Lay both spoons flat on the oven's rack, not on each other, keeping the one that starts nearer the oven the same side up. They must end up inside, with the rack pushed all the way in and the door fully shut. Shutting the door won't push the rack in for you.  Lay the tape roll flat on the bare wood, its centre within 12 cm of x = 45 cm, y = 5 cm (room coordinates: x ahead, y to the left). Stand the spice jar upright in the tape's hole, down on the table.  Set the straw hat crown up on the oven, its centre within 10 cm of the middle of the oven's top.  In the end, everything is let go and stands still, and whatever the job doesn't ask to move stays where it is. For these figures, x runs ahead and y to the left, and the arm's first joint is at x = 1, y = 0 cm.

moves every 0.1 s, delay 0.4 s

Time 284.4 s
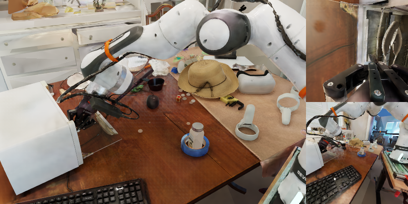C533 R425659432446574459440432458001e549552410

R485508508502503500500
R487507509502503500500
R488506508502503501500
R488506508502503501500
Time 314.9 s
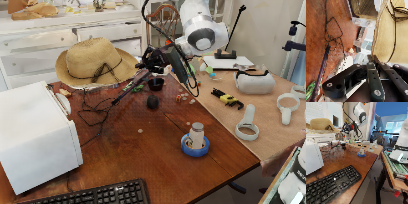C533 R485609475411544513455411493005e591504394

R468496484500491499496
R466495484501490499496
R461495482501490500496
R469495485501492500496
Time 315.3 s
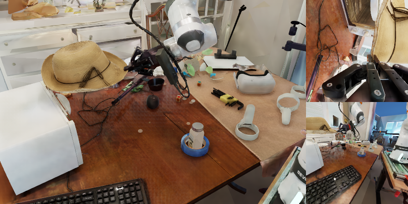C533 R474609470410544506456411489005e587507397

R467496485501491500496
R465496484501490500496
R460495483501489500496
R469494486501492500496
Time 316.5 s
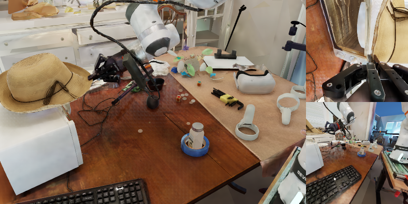C533 R443611455412544485459411479005e573517403

R485491493500494501496
R488490493500495501496
R490490493500495501496
R491489493500495501496
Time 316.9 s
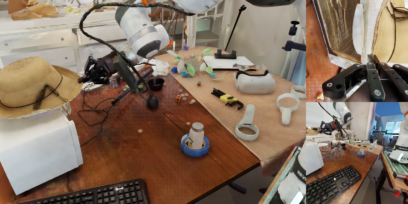C533 R435612452412544481460411477005e569521404

R492489493500495500496
R492489493500495500496
R494489494500495501496
R497489496500496501496
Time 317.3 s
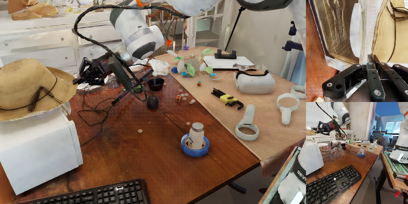C533 R431613451413544479461411475005e566523405

R500489497500496501496
R502489497500497501496
R502488497500497501496
R502488497500497501496
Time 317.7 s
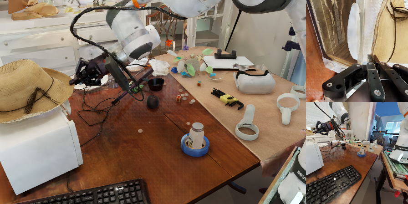C533 R428613449413545477461411475005e565525405

R503489497499497500496
R503491497
R504493498
R504495498
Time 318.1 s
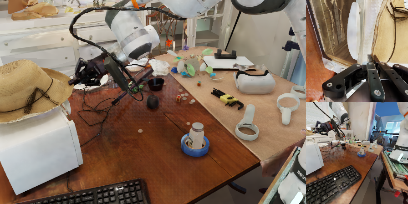C533 R428613450413545477461412474005e564525405

R504497498
R504500498
R504502497
R503502497
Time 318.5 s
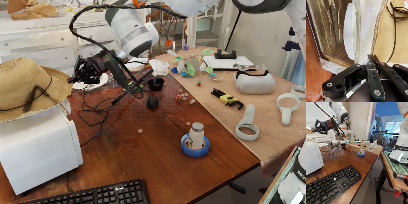C533 R428611449414544475462411474005e565525406

R502501498
hold
hold
hold
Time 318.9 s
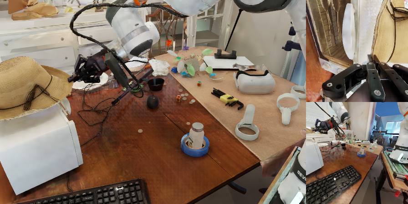C533 R428610449414544475462411474005e565524405

hold
hold
hold
R500512501
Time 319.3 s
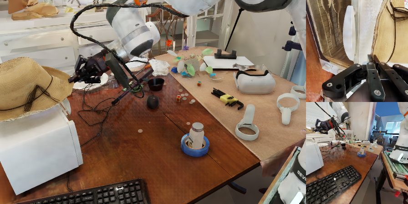C533 R429610448414544474462411474005e566524405

R500521501
R499528501
R497529502
R495524504
R494520505502500503496
R493516505502501503496
R492513505502501504496
R491510505501501504496
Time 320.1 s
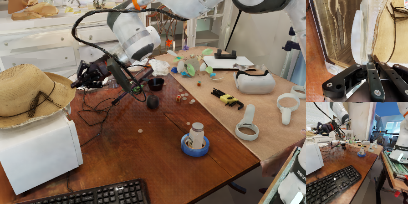C533 R430615448415546474460412475005e565525406

R491511505501501503496
R491513505502501503496
R491515505502501503496
R491516505502501503496
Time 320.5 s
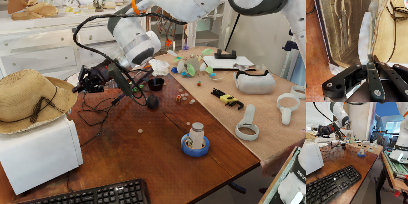C533 R431620447415546473460412474005e564527407

R491514505502501503496
R491512505502500503496
R491510505502500503496
R491509505503500503496
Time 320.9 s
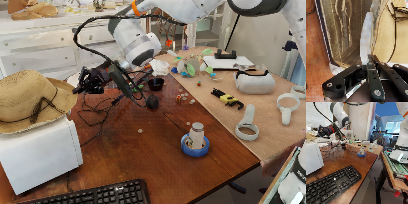C533 R431621447415546474460412475005e564527407

R491508505503500502496
R491508505503500502496
R492508505
R493507504
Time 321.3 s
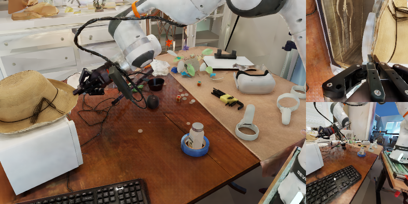C533 R431622447415545474461411476005e564528408

R496506504
R498505503
R500504503
R502504503
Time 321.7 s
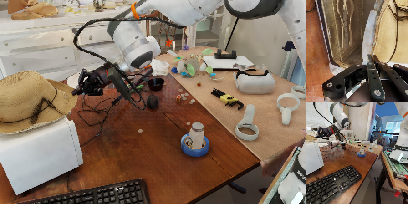C533 R430623448414544474462411474005e563529408

R503503503
R503503503
R503503503
R503503503
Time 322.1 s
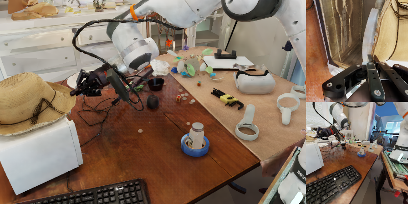C533 R428624448414543474463411474005e562531409

R503503503
R503503503
R503503503
R503503503
R503503503500501499531
R503503502500501499531
R503503502500501499528
R501498498499500500519
R499495495498500501509
R498492494
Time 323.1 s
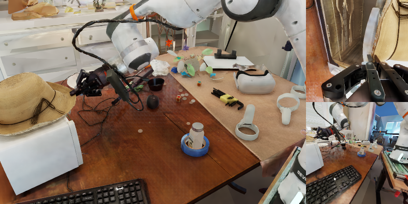C533 R428624449414544475463411473012e562531409

R498491494
R499492495
R499492496
R500493497
